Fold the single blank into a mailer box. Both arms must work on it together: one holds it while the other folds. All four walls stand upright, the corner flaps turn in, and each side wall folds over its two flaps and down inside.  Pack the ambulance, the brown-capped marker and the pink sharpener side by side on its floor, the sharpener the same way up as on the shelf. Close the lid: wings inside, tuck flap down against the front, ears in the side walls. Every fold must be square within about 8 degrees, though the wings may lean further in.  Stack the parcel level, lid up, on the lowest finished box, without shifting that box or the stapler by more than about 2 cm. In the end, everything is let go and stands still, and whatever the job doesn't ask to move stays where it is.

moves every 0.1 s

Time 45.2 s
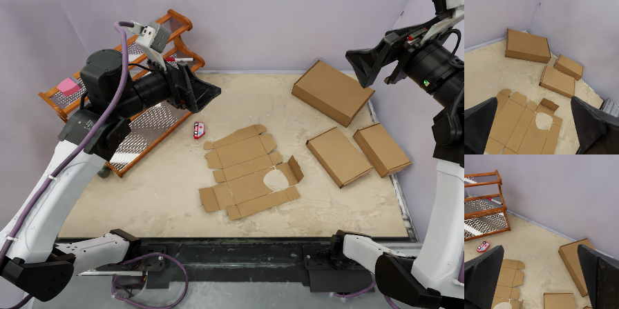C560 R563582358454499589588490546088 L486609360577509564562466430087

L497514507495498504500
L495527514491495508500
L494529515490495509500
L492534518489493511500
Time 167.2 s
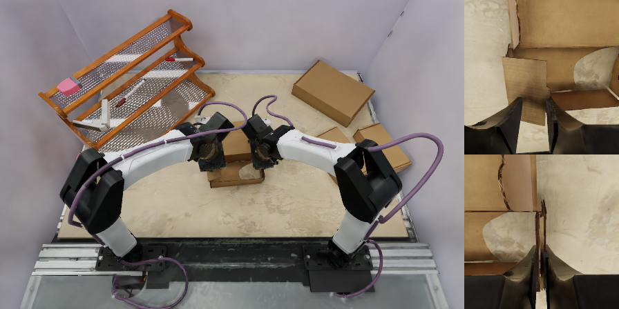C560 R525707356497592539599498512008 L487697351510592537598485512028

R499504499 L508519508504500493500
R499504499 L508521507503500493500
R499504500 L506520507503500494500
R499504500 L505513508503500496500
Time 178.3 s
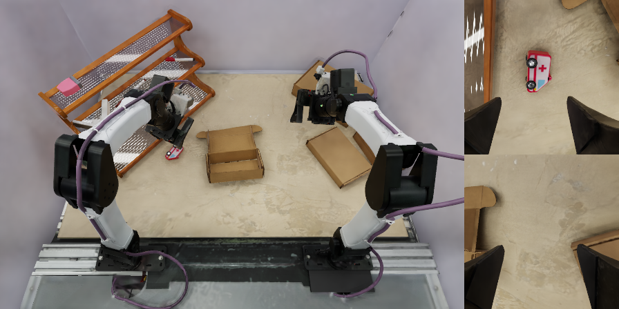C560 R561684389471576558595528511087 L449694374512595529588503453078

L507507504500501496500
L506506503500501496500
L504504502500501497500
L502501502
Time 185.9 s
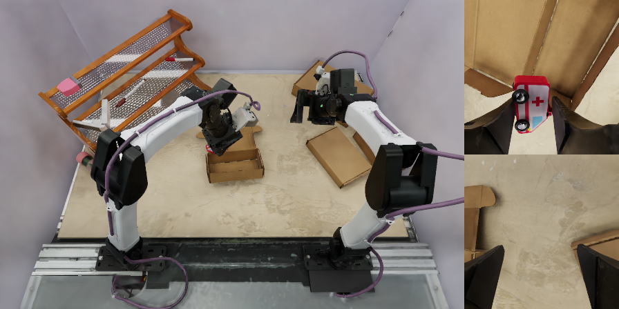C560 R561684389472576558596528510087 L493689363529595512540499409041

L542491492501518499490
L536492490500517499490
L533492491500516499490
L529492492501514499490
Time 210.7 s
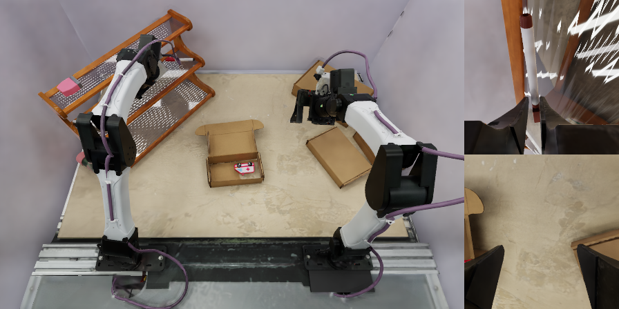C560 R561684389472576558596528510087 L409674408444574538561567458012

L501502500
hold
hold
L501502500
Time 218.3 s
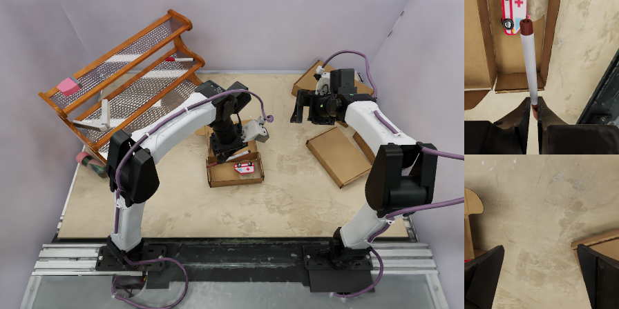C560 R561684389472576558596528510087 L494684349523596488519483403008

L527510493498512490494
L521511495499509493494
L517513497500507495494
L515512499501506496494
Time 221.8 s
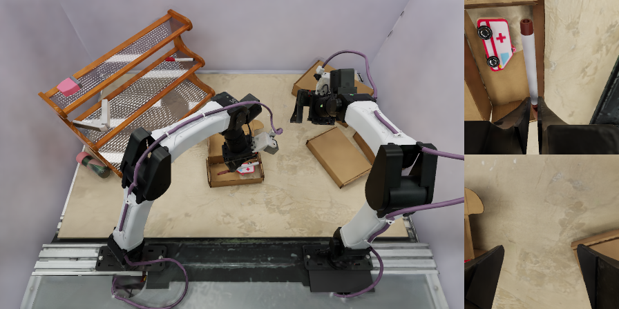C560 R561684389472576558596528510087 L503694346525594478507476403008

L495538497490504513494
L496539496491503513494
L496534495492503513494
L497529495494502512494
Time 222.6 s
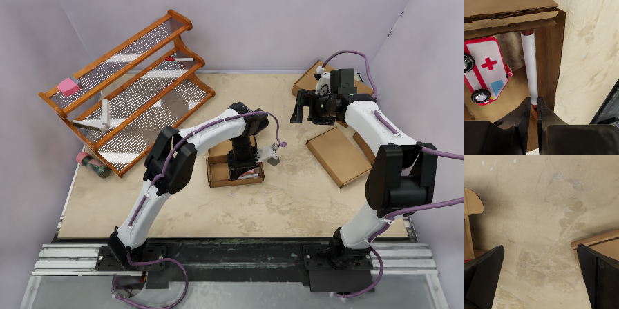C560 R561684389472576558596528510087 L503709344511594467508466406008

L495513499499500508494
L495510499499500507494
L495509499499500506494
L495508500499500506514
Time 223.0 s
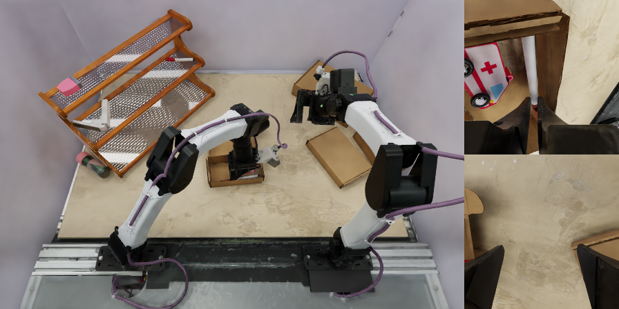C560 R561684389472576558596528510087 L503709344509594467508466406008

L495508502499500505508
L495507502499500505506
L495506500499500504500
L496491503502499498500
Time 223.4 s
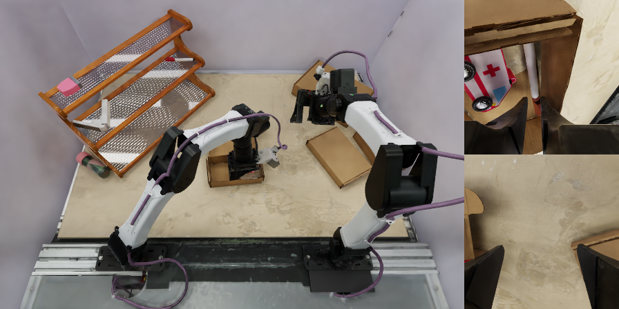C560 R561684389472576558596528510087 L502711344506594466509466406015

L496478506504499493500
L495463507509499487500
L496448509513498481500
L495442511516496478500
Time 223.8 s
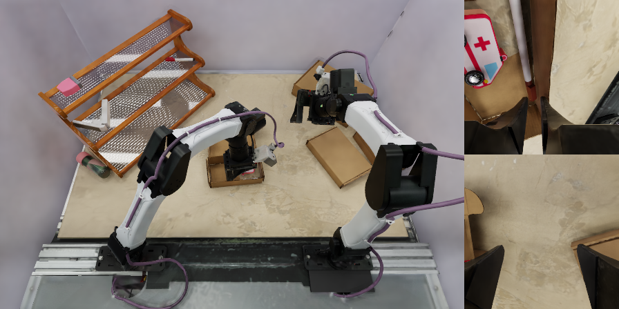C560 R561684389472576558596528510087 L499703343512595471508470405014

L494445514517493478500
L489459514515488484506
L485470513513482489506
L482476513511478493509
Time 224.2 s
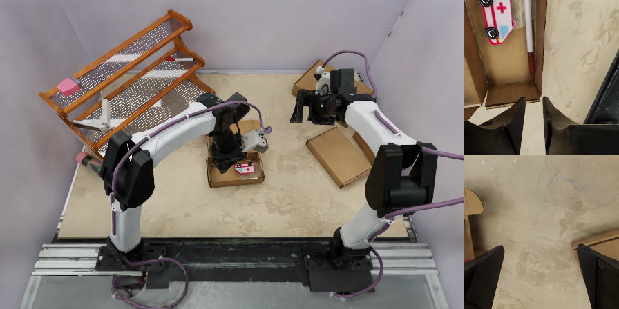C560 R561684389472576558596528510087 L495690345526595485513481403020

L478476514512475495505
L476474516513473496506
L474473516513472497500
L473473517513472497506
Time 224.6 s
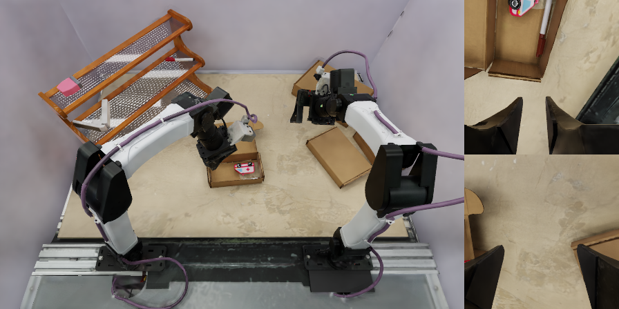C560 R561684389472576558596528510087 L486682346530595501537489408027

L472474516513472498500
L471475516513472498506
L471475516513472498500
L471475516513472498506
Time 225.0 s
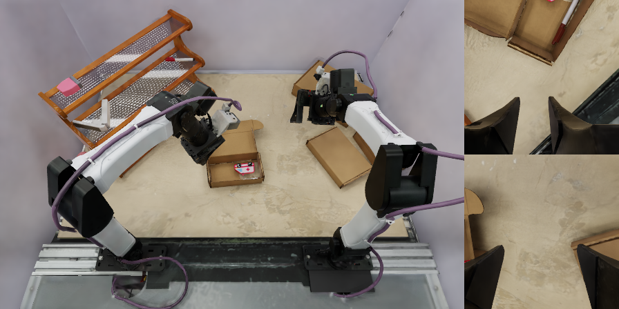C560 R561684389472576558596528510087 L477674348528595516558497419034

L470475516513471498500
L469475516513471498507
L468475515513471498500
L467475514512471499506
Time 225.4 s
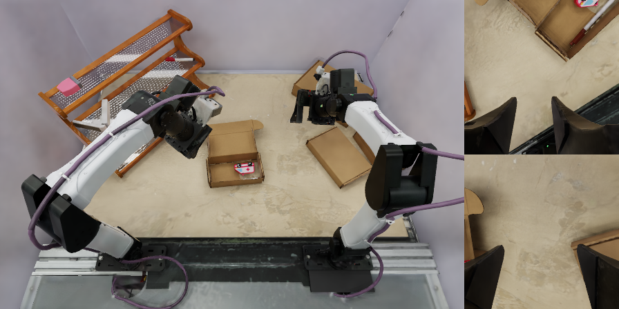C560 R561684389472576558596528510087 L470667350524592530575502434041

L466476513512471499500
L465477512511471500506
L465475512511471500500
L464473511512471500506
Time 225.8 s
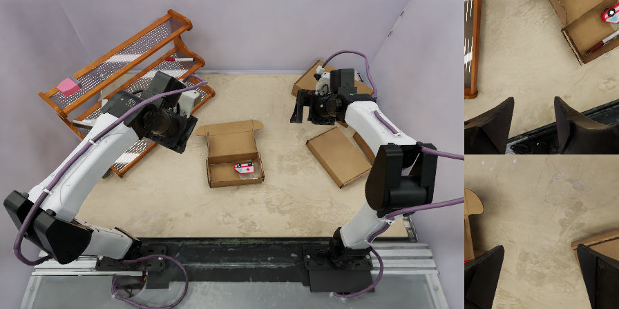C560 R561684389472576558596528510087 L461661351515589542589507455047

L464470512513471500500
L464467513514471499506
L464465513514471499500
L463466513514470500506
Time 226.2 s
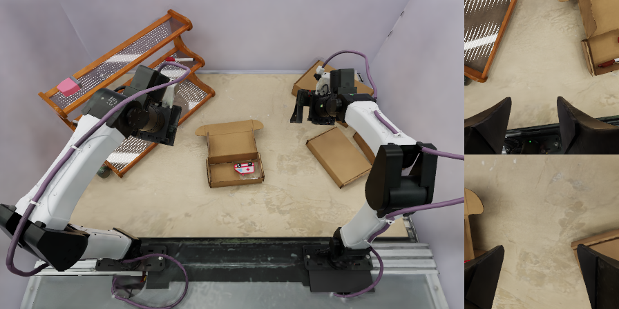C560 R561684389472576558596528510087 L451654353501585552598510481054

L463467512514470500500
L462468511514470500506
L461467510514470500500
L460466509514470501506
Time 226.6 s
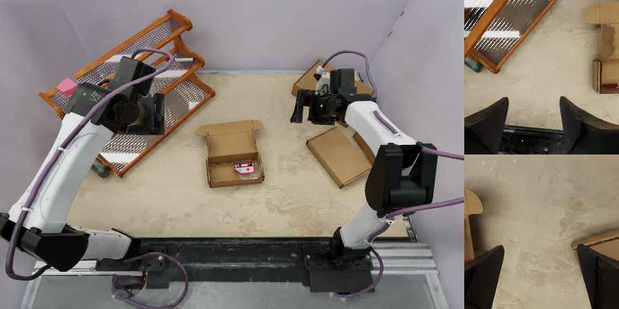C560 R561684389472576558596528510087 L442646355487581557599510508061

L460466509515470501500
L460467509514470501507
L460470509513470501500
L460471510513470501506
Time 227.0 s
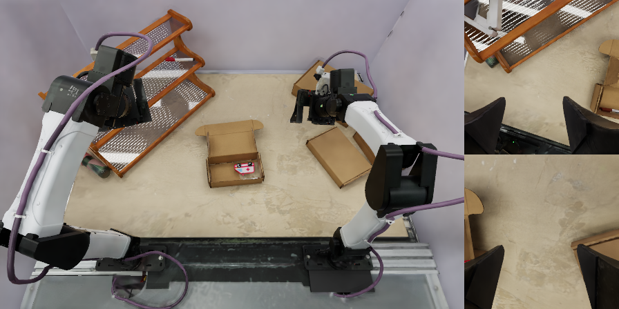C560 R561684389472576558596528510087 L433638356475576560595507530068

L461474511512470502500
L461477512511470502506
L461478514511470503500
L457480517510475503500
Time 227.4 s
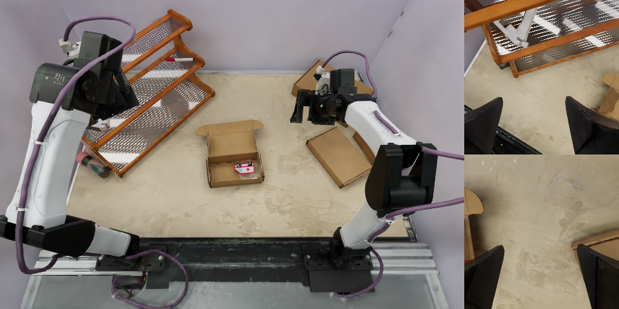C560 R561684389472576558596528510087 L423631359458571557583503556074

L453481520509479503500
L461484518507485503500
L463487523506491503500
L465489527504496503500
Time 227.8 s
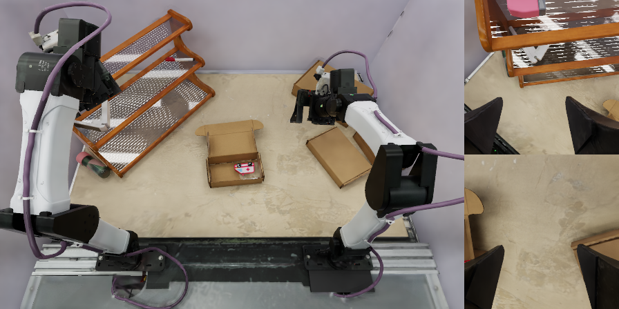C560 R561684389472576558596528510087 L412628362450569553573501568074

L464491531504498503500
L472491529505500503500
L479491528506502502500
L482490526506503502500
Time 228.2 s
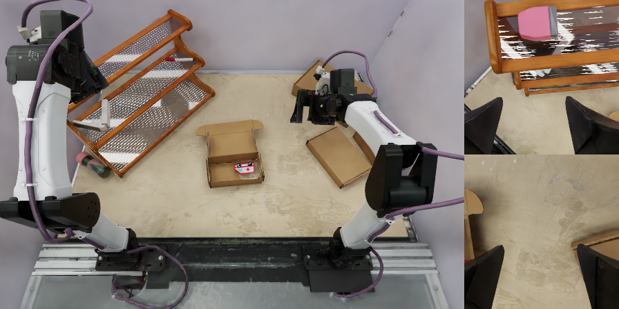C560 R561684389472576558596528510087 L404629367449570550572503569074

L481489527507502502500
L480490526506501503500
L483491524506501503500
L485490523506501503500
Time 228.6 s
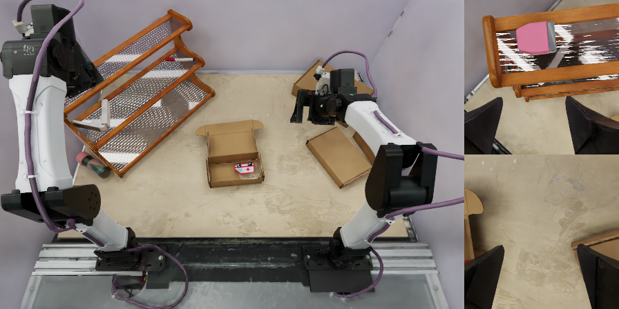C560 R561684389472576558596528510087 L400629371449570550573503568074

L486490521507500502500
L485490520507500502500
L485490520507500502500
L486490519507500503500
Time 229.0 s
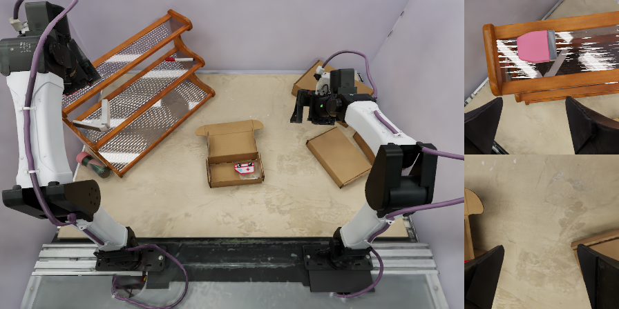C560 R561684389472576558596528510087 L398629373450570551573503568074

L489490518507500503500
L491490515507500503500
L491490514507499503500
L491490514507499503500
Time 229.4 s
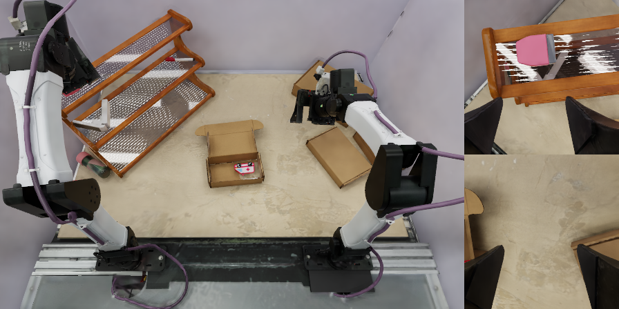C560 R561684389472576558596528510087 L397629374450570551573502568074

L491490514506499503500
L492491512506499503500
L494493510505499502500
L497495506503499502500
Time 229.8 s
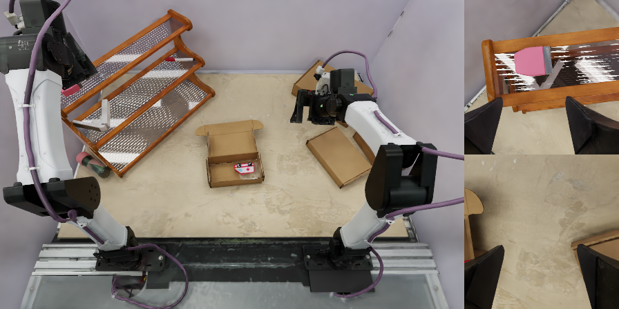C560 R561684389472576558596528510087 L396627377449567554573500568074

L498497502
hold
hold
hold
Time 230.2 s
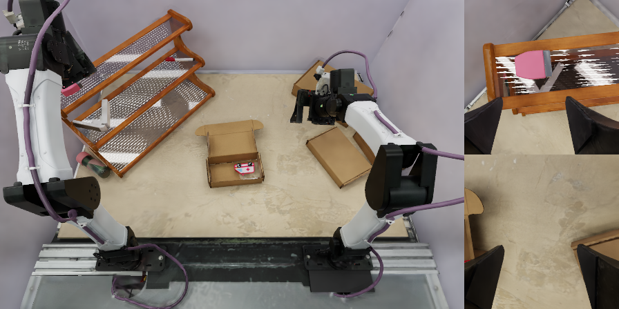C560 R561684389472576558596528510087 L395626377448566555573500569074

hold
hold
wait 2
L500501498
L492506506499497499500
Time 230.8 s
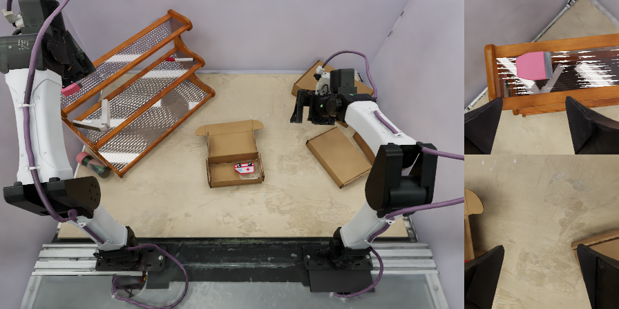C560 R561684389472576558596528510087 L395626377447565555572501569074

L484511514499494499500
L485512513499495499500
L483515513499493499500
L485511513501493500500
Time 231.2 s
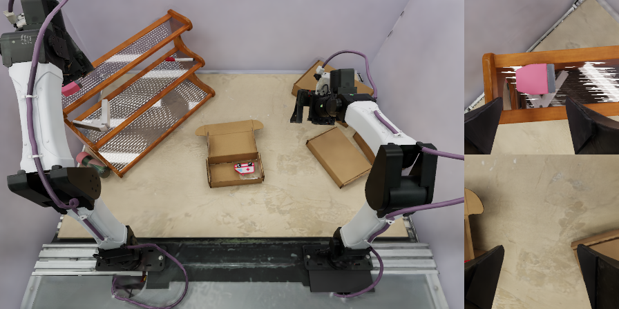C560 R561684389472576558596528510087 L391630381445567550569503572074

L485508514503493500500
L487509513503495500500
L489509511504496499500
L492507508504497500500
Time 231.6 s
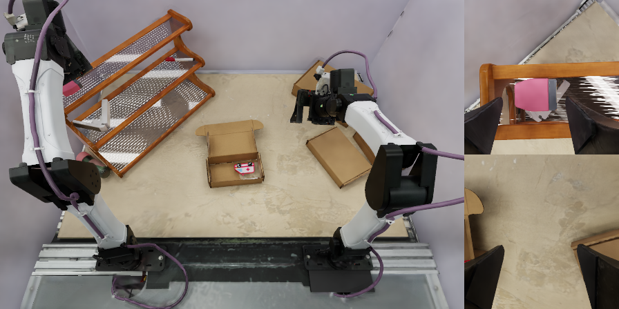C560 R561684389472576558596528510087 L387633384443567548567503575074

L495507505503498499500
L497506503503499499500
L496504503503499499500
L496506502503499499500
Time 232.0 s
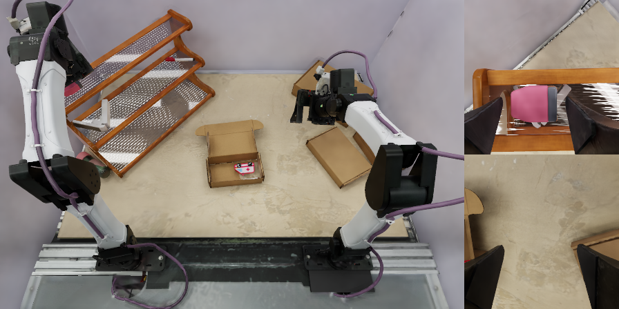C560 R561684389472576558596528510087 L386636386443567547566503575074

L497504502503499499500
L498503501504500499500
L500499500504500499500
L500497499504500499500
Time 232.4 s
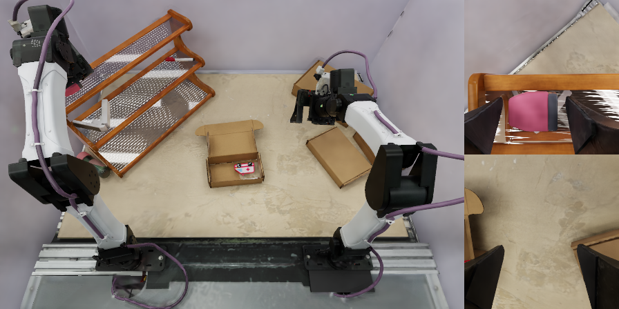C560 R561684389472576558596528510087 L385639387442567547565503576074

L501497497
L502497497
L502497497
L502497497
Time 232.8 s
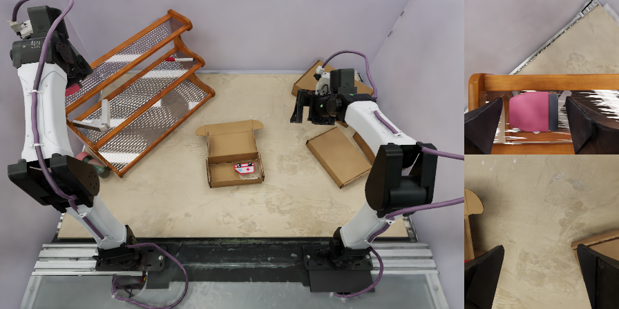C560 R561684389472576558596528510087 L384639387442566548565502576074

L502497498
L502497499
L501498500
hold
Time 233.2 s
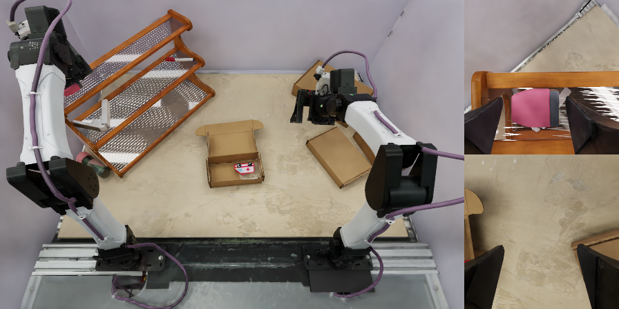C560 R561684389472576558596528510087 L385638386443566549566501575074

hold
hold
hold
L500501501500500500464
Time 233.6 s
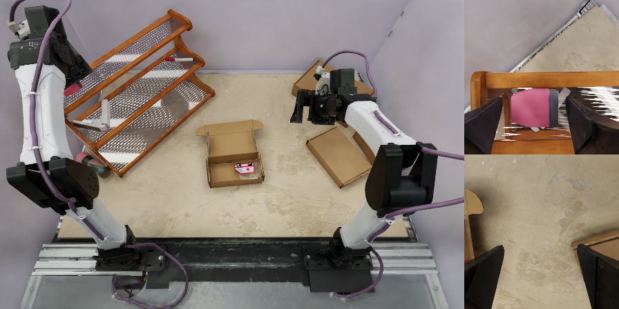C560 R561684389472576558596528510087 L385638386443566549566500575070

L500501500500500500464
L500501500500500500474
L500500500500500500487
L500500500499500500487
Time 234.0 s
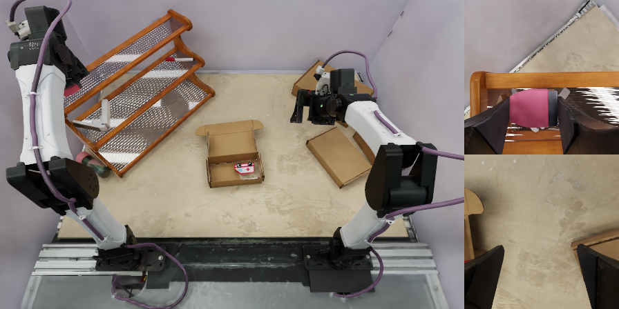C560 R561684389472576558596528510087 L385638386443566549566500575052

L500500500499500500487
hold
hold
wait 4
L503494499
